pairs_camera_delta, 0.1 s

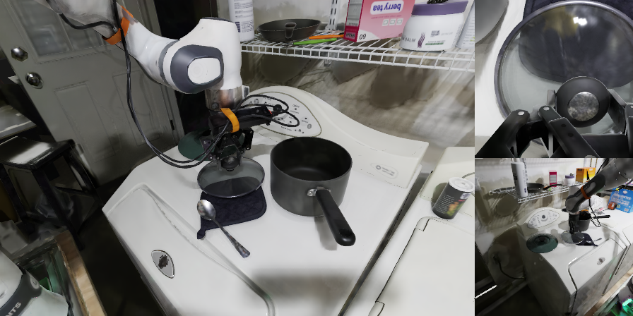R -21 16 661, 5 84 54, -93 24 -29, 56. Camera 449, -8 -82 -57

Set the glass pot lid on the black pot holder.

position x=-2 y=+1 z=+2 rotation rx=+1.4 ry=-0.6 rz=-1.0 grip=+32
